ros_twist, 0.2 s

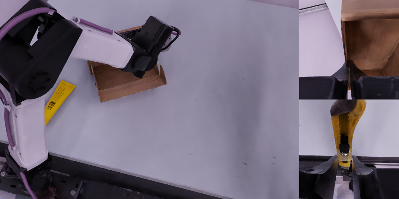R 275 -237 254, 31 0 -95, 1 -100 1, 25. L 421 248 94, 73 51 -45, -38 -25 -89, 2. Camera -112 3 723, 49 13 -86, 25 -97 0

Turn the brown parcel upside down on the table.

right_twist: {linear: {x: -0.003, y: 0.002, z: -0.001}, angular: {x: 0.01, y: 0.01, z: 0.00}}
right_gripper: {position: 0.000}
left_twist: {linear: {x: 0.000, y: 0.000, z: 0.000}, angular: {x: 0.00, y: 0.00, z: 0.00}}
left_gripper: {position: 0.000}
